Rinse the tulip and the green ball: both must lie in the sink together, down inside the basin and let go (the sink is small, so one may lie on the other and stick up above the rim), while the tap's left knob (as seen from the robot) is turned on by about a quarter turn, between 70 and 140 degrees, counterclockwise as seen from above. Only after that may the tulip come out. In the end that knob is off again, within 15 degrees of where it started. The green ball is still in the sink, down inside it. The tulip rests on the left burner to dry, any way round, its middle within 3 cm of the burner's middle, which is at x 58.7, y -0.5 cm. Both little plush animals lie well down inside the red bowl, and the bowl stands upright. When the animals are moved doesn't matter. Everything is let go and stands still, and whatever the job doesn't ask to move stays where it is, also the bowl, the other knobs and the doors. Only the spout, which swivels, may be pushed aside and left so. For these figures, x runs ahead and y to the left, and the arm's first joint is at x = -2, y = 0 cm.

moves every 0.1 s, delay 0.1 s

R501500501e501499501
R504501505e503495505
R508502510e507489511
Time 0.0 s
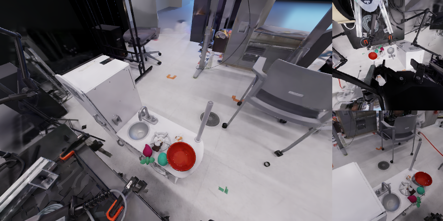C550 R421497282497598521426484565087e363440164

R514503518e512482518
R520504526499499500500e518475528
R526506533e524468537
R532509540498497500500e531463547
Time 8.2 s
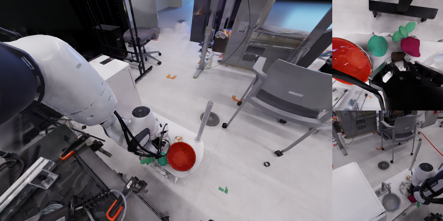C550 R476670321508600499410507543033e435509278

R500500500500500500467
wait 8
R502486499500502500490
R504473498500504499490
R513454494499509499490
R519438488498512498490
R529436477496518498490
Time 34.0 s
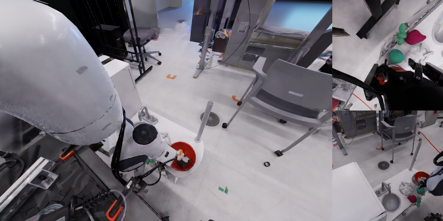C550 R484658300505599509472492596081e450495266

hold
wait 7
R501510502
R502520503
R502528504
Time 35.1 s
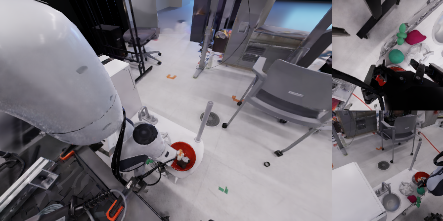C550 R484658300505599509472493596087e450495266

R503534504501501500500
R503535504
R504531504
R504527504
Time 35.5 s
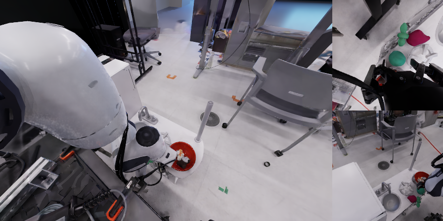C550 R484664300503600509472492596087e450500266

R504524505
R504522505
R503521504
R503521504
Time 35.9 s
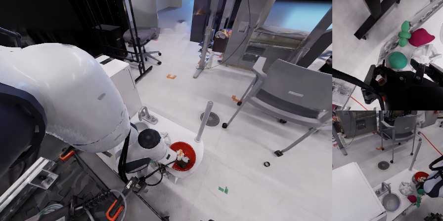C550 R484668301503600509472492596087e450505266

R503521503
R502518503
R502516502
R502513502
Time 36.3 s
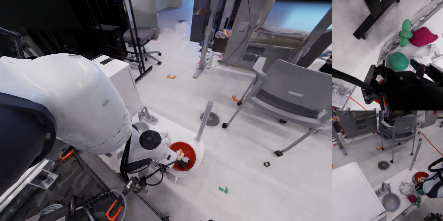C550 R484670301503600509472492596087e450507266

R502511502
R501510502
R501510501
R500509501
